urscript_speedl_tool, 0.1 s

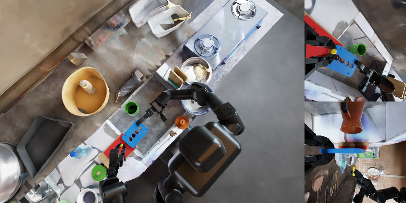R -106 1299 80, -75 0 -66, 0 -100 0, 12. L -201 1178 -77, 10 77 63, 99 0 -16, 16. Camera 1472, 0 98 19, 100 0 0

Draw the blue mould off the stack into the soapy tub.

speedl(in_tool([-0.009, -0.005, -0.051, 0.00, 0.00, 0.00]), a=5) # right
rq_move(255) # right
speedl(in_tool([0.000, 0.000, 0.000, 0.00, 0.00, 0.00]), a=5) # left
rq_move(255) # left
